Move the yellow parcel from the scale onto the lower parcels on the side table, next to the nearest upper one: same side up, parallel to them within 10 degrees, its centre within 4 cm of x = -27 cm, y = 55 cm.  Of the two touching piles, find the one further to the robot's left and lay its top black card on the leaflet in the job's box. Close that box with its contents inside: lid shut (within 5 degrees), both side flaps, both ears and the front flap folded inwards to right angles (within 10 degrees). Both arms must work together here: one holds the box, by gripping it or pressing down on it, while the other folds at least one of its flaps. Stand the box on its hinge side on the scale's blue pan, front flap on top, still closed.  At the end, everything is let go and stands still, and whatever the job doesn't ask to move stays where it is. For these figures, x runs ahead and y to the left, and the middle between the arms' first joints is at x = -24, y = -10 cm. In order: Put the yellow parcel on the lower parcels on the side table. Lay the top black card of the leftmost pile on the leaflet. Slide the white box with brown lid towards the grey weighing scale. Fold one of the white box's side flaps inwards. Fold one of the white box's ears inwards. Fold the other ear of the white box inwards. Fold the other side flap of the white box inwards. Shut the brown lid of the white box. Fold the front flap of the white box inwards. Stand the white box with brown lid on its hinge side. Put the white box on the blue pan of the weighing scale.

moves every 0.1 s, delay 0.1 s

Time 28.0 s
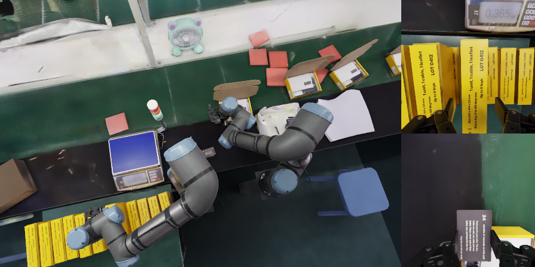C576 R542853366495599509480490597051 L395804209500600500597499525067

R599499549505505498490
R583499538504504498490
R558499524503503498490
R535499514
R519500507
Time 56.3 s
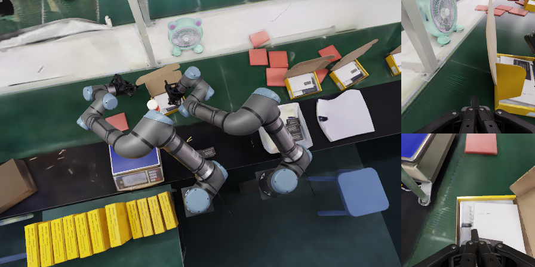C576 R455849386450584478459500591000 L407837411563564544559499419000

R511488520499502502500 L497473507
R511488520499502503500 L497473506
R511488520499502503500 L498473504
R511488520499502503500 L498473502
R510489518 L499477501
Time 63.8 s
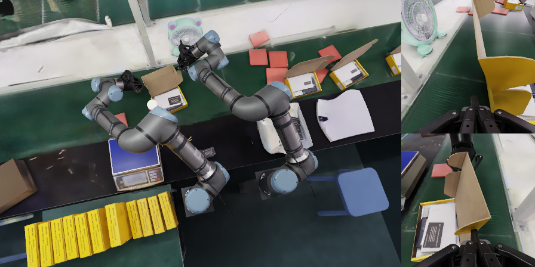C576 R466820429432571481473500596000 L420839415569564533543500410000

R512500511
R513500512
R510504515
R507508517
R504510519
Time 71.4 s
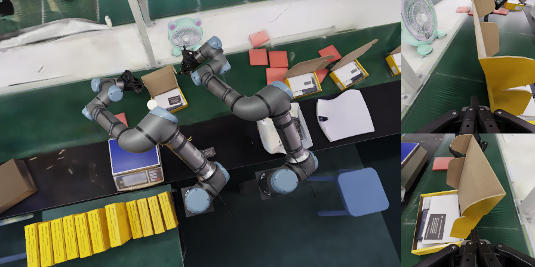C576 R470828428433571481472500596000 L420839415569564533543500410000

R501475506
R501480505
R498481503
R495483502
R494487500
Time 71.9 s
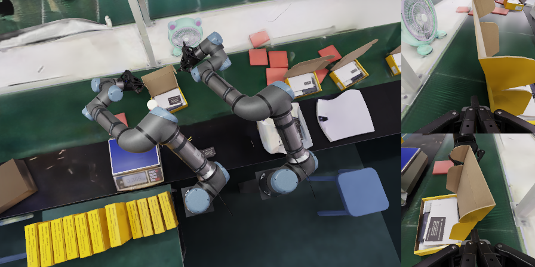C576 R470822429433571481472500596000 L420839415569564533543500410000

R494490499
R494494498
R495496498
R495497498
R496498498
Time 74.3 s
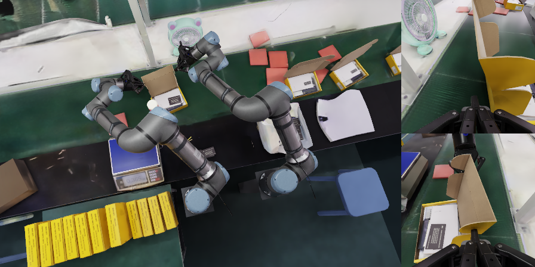C576 R466820427432571481472499596000 L420839415569564533543500410000

R521499500505498502500 L506495487
R521500498505498502500 L507495484
R520502495505498502500 L507494482
R518504492505498502500 L508494482
R516507488505498502500 L508495480
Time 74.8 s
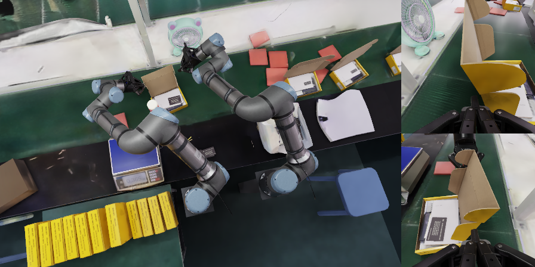C576 R472821426431571483471494595000 L422838411569564533543500410000

R514508486506498502500 L509495479
R513510484506498502500 L510496478
R511509486505499502500 L509497481
R509509485505499502500 L509498481
R508509484505498502500 L509499481
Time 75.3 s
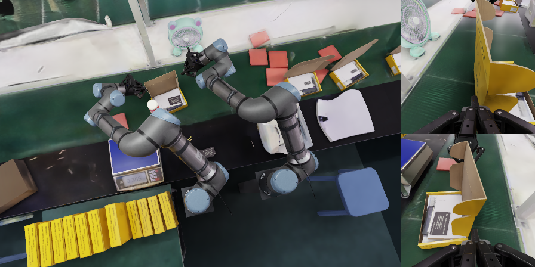C576 R476824422430570486469488594000 L425836405569564533543500410000

R508510482505498502500 L510500479
R507509484505498502500 L509501481
R508509483505498502500 L510502481
R508509483505498502500 L510504482
R508510482505498502500 L512505481
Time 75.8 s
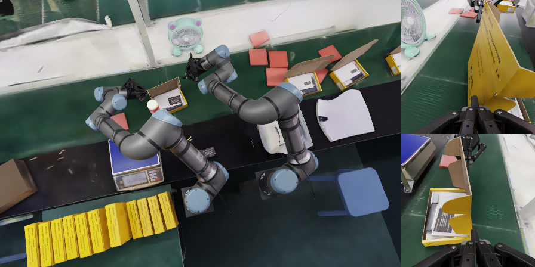C576 R478827418429569488468484593000 L428836400569564533543500410000

R507509484504498502500 L511505484
R507509484504498502500 L511507484
R507510484505498502500 L512508484
R508510483505498502500 L512509483
R507509484505499502500 L511509485
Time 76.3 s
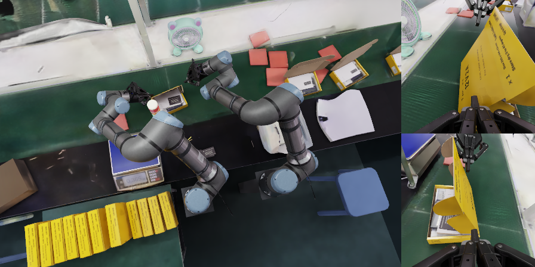C576 R480830413428568489466479592000 L431838395569564533543500410000

R508509484505499502500 L511510485
R508510483505498502500 L511512486
R508510482505498502500 L512513485
R507509484504498502500 L510512487
R507509484504498502500 L511515487
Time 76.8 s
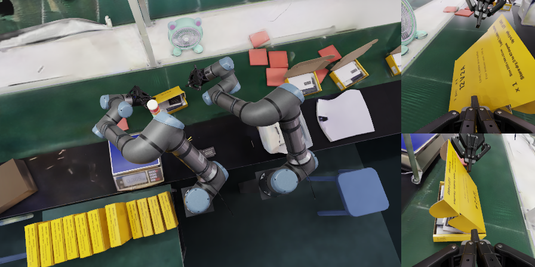C576 R482834408427567492465473590000 L434840391569564534544501410000

R507510483505498502500 L512519486
R508510482505498502500 L514523484
R507509484505498502500 L511519489
R508509484505498502500 L510520489
R508510484505498502500 L509521490
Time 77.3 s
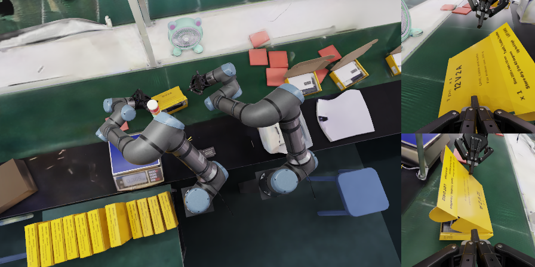C576 R484838403426566493464469588000 L438845387569564533543500410000

R508510483505498502500 L508522490
R507509484504499501500 L506520491
R507510484504499501500 L505521492
R507510483505499502500 L504522493
R508511482505498502500 L504523493
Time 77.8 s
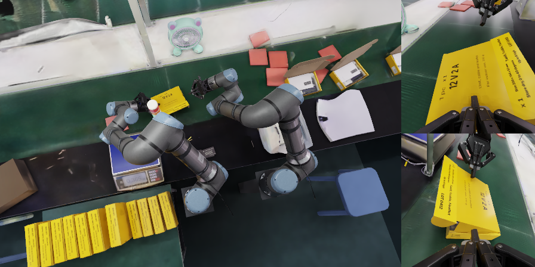C576 R486841398425566495463464586000 L440851385569564533543500410000

R507509484505498502500 L504521494
R508510484505498502500 L503519495
R508512483505498502500 L502516496
R508513482505498502500 L501514497
R507512484504498501500 L501511498
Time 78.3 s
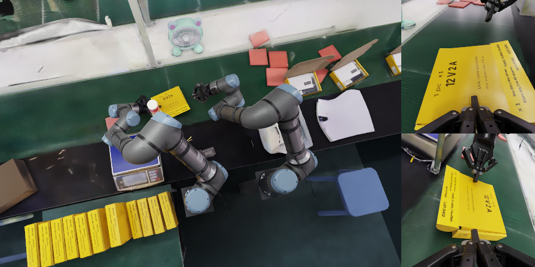C576 R489844393423564497463459583000 L440856384569564533543500410000

R507512484504498501500 L501508498
R507511484504498501500 L501506499
R507512484504498501500 L501504499
R508512483504499502500 L501503499
R501510485503499501500 L501503499
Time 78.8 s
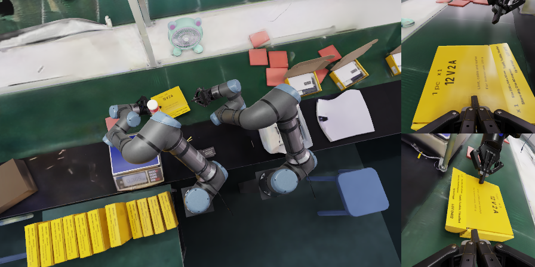C576 R490847389422563498462455581000 L440858384569564533543500410000

R494508486 L501502499
R487506487
R483505488
R480504488
R483503490
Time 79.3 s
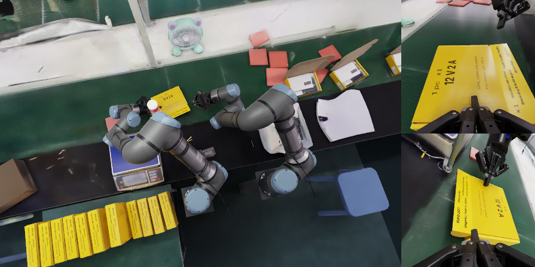C576 R488849385422563499461453580000 L441858383569564534543500410000

R483503491
R483504491
R486508492
R489512493
R493517494
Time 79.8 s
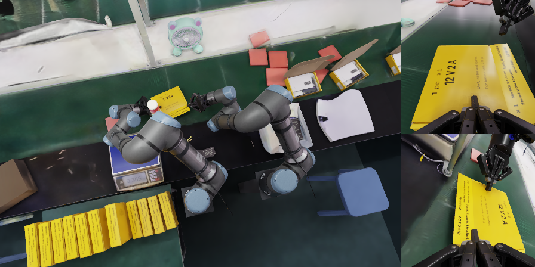C576 R483850382422563499461453580000 L441858383569564534543500410000

R497520495
R499522495
R500521496
R501520497
R501519498
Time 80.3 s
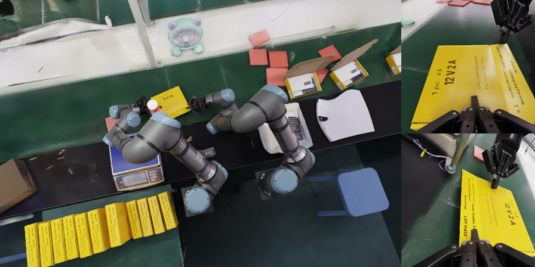C576 R482856381422563499461453580000 L441858383569564534543500410000

R500516499
R500515500
R499514501
R499513502
R499510502
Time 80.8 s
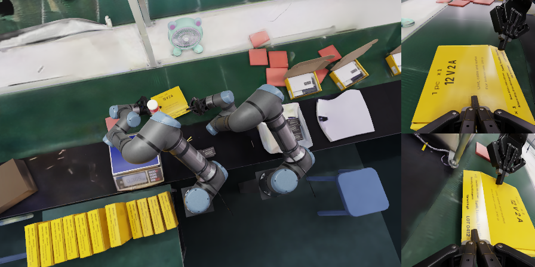C576 R482861381422563499461453580000 L441858383569564534543500410000

R499510503
R499509503
R499509504
R499508504
R499507504
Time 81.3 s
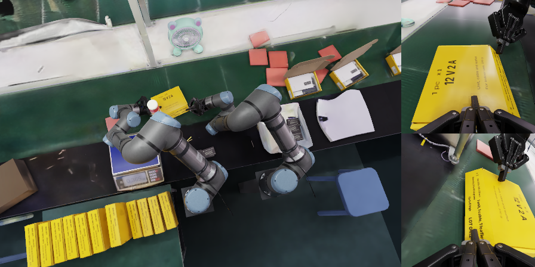C576 R481864381422563499461453580000 L441858383569564534543500410000

R499506504
R499505504
R499505504
R500504504
R500504504
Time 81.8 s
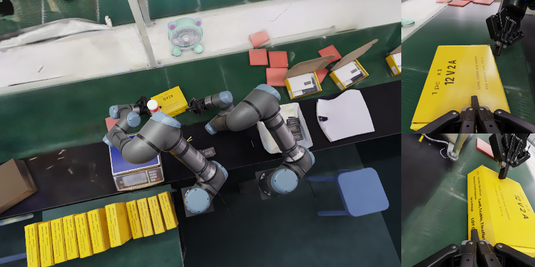C576 R480866382422563499461453579000 L441858383569564534543500410000

R500504504
R500503504
R500503504
R500503504
R500503503
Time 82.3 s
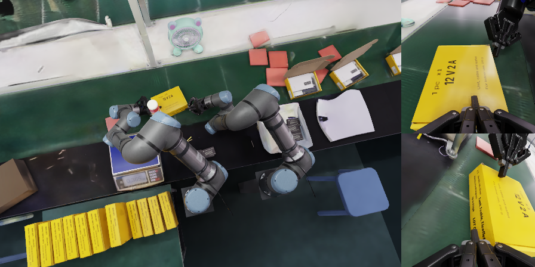C576 R480867383422563499461453579000 L441858383569564534543500410000

R500502503
R500502503
R500502503
R500502503
R500502503
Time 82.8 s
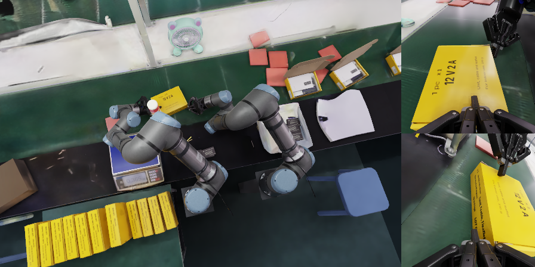C576 R480867384422563499461453579000 L441858383569564534543500410000

R500502503
R500502502
R501501502
hold
hold
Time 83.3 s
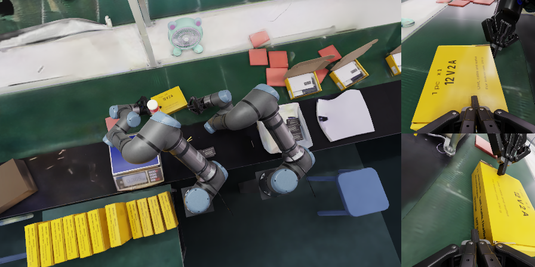C576 R479868385422563499461453579000 L441858383569564534543500410000

hold
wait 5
R504499497 L498497498
R508498495 L497492497499501500500
R513497496 L494489493499502500500
R516495498 L491487490
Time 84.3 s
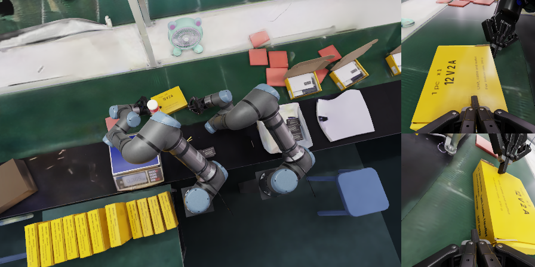C576 R481868384422563499461454580000 L441858383570564533543499410000

R518495502 L488488488500503501500
R519495506 L486491485501503501500
R520496509 L485494483501503501500
R518497509 L487496484501503501500
R515497511 L487498484
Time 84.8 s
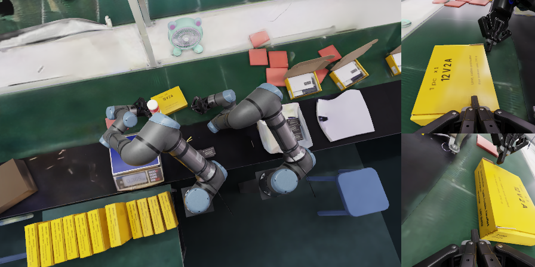C576 R487867386422563499461454580000 L437855378570564531540499409000

R512498514 L487498484500503500500
R506498516 L487499483
R501498519 L486499483500503500500
R497499519 L487501483500503500500
R494500519 L487503483500503500500
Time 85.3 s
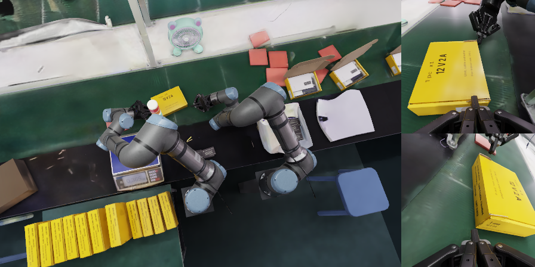C576 R489867390422563499461453580000 L434855373571564529538499407000

R492501519 L489508486500503500500
R490500519 L491512488500503500500
R489500518 L494515492500503500500
R489500517 L496517495500503500500
R491500513 L498514498
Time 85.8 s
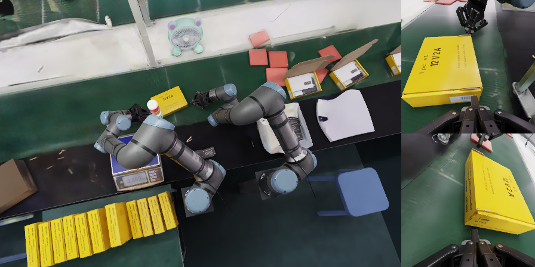C576 R487867395422563499461453580000 L431859369572564526535499406000

R490501509 L499514499
R489501505 L499513500500502501500
R488501503 L499513500
R490500501 L499510501
R492500500 L500509501
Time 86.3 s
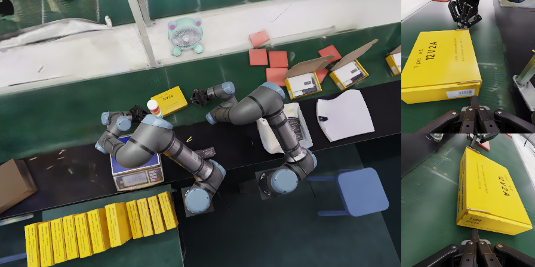C576 R484867398422563499461453580000 L431863369573564525533499406000

R495500500 L500508502501502500500
R497500500 L501508502
R498500499 L501508502
L501507501
L502506502
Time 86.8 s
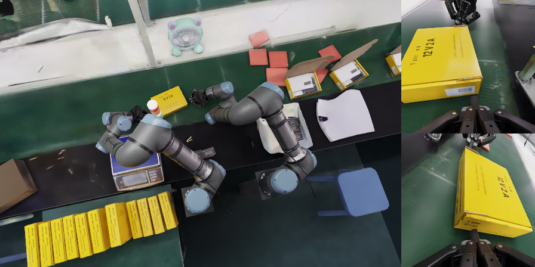C576 R483867398422563499461453580000 L431866369573564524532500405000

L503504502
L504503503
L504502503
L505502503
L505502503
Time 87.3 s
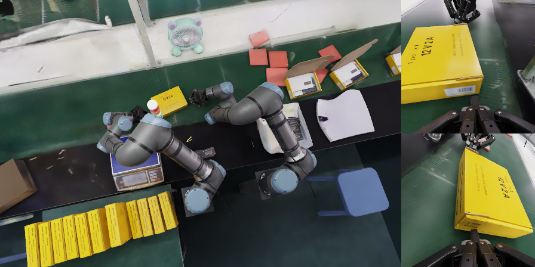C576 R482867398422563499461453580000 L432867370573564524532500405000

L504502503
L504501503
R499500500 L504501502
L504500502
R497500500 L504500502
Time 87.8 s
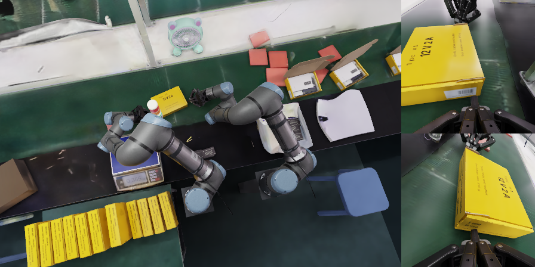C576 R483867398422563499461453580000 L433868370573564524532500405000

R497500499 L504500502
R496500499 L504499503
R496500498 L504499503
R496500498 L504499503
R496500498 L504499503
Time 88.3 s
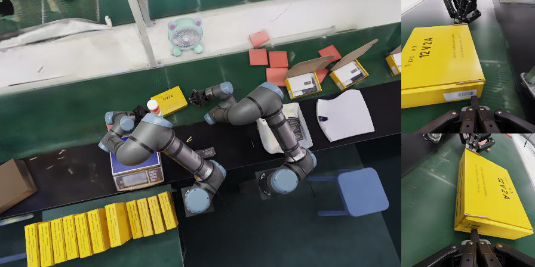C576 R482867397422563499461453580000 L434868371573564524532500405000

R497501499 L503498502
R497501499 L502498502
R498501500 L501498501
L500498501
L500498501
L500498501
L500498501
hold
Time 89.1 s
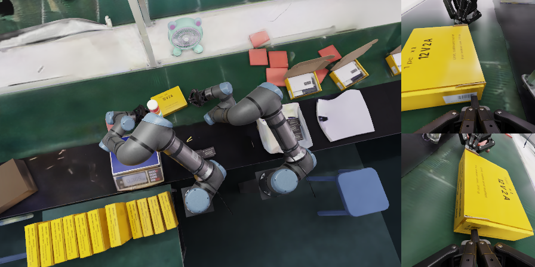C576 R481867397422563499462453580000 L435868371573564524532500405000

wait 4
R498495497496500498500 L500495501500501500500
R496490496492501496500 L499490502500502500500
R495484495487502494500 L497485502500503500500
R493479494484502493500 L495481502500504500500
R492475494482502493500 L494479502500504500500
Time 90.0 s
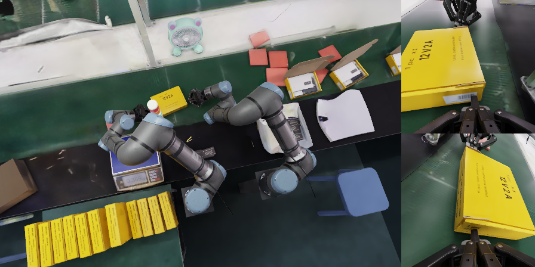C576 R481866397425566496461461583000 L434865371573564523530500405000

R492473493481502492500 L493478502500504500500
R492472493480503492500 L493478502500504500500
R492473493480503492500 L493479502500503500500
R492472493480503492500 L493478502500503500500
R492472492479503492500 L493478502500504500500
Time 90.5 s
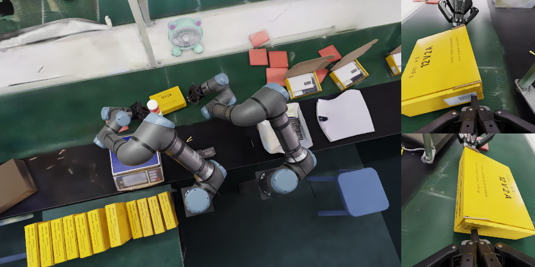C576 R479860396430570486461480590000 L432859372574564521527500404000

R492474493481502493500 L494481502500503500500
R492474493479503493500 L494481502500504499500
R492474493478503493500 L493480502500504499500
R493477494481503494500 L495483502500504499500
R492476494479503493500 L494483502500504499500
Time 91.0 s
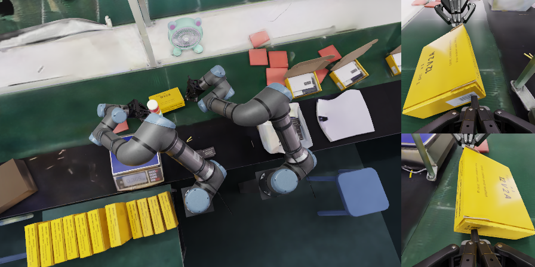C576 R478854393436571471464505593000 L429852372574564518523500403000

R492475494477503493500 L494482502500504500500
R493478495481503494500 L495486502500503500500
R492478494479503494500 L494485502500504500500
R491478493477504493500 L494485502500504500500
R491479493474504492500 L493484502500505499500
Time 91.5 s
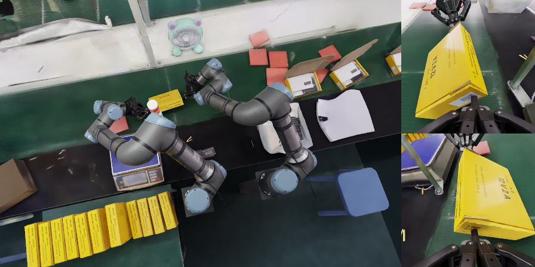C576 R476848392440569458468528591000 L426847373575565516520500402000

R490479492471504491500 L492484502500505499500
R490480492470505491500 L492486502499505499500
R490482492469505491500 L492488503499505499500
R490484492469505492500 L492491503499505499500
R489485493469505492500 L492492503500505499500
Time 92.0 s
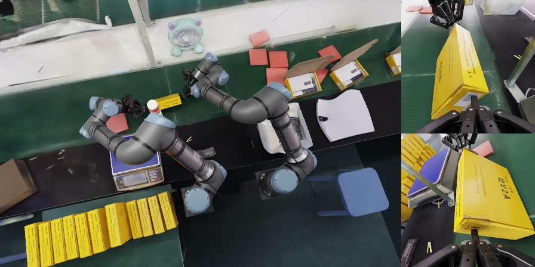C576 R474843390444559442477556579000 L423842374575565512515500401000

R489487493469505493500 L492495503500505499500
R489489493469505493500 L492496503500505499500
R489491493469505493500 L492499502500505499500
R489493494470505494500 L492501502499505499500
R490495495474505495500 L494502502499505499500
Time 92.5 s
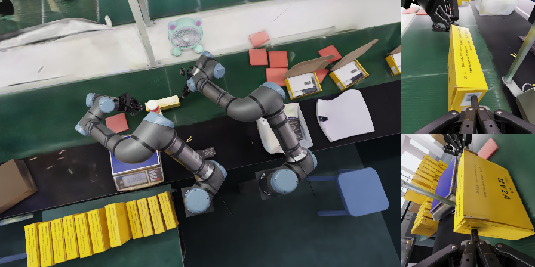C576 R471841387446543428486580558000 L420840374576565508511500401000

R491496496477504496500 L495503502499504499500
R493498497484503497500 L498504501500503499500
R495498498490502498500 L500504501
R496499499494502499500 L501505501
R497499500497501500500 L502505500
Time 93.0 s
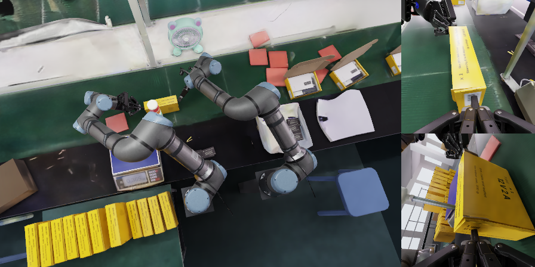C576 R470841386445531423492590542000 L418840375576565506508500400000

R503498502 L498504499
R508497503 L494503498
R509497503 L493502498
R512493504502501501540 L493497499499498503540
R514489505504501501540 L493493499499496506540
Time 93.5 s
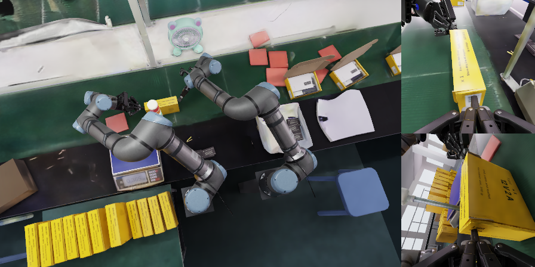C576 R470841386445530422491591541000 L417841375577564506507500400000

R515484505506500502540 L494489499498494509540
R515480505507500502540 L496485499498493511540
R512483504506500501540 L497488499498494509540
R513483504506500501540 L497488500499494509540
R513482504507501501540 L498487500499494509540
